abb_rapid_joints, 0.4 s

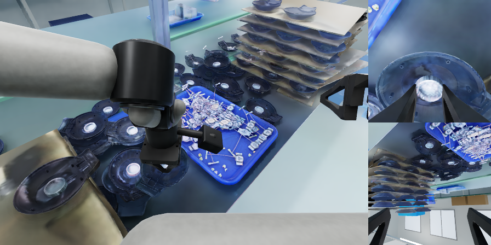R joints 51 72 126 -142 7 -67 -67, 324 -243 262, 77 4 -63, -3 100 4, 89. L joints -91 62 -88 -148 31 67 -44, 280 97 118, 0 0 -100, -100 7 0, 29. Torso joints 480. Base. Camera 64 60 466, 70 -1 -72, 0 -100 0
T_ROB_R: MoveAbsJ [51.1,72.1,125.5,-142.1,6.7,-66.7,-67.2], vmax, fine, tool0;
T_ROB_R: g_MoveTo 89.1;
T_ROB_L: MoveAbsJ [-91.0,62.0,-88.2,-147.8,30.8,67.2,-44.4], vmax, fine, tool0;
T_ROB_L: g_MoveTo 28.9;
Set_torso [480.0];
Set_base [0.0,0.0,0.0];

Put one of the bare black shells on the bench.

T_ROB_L: MoveAbsJ [-93.4,53.0,-88.9,-148.5,45.4,70.2,-31.4], vmax, fine, tool0;
T_ROB_L: g_MoveTo 22.3;
Set_base [0.0,-0.1,0.0];
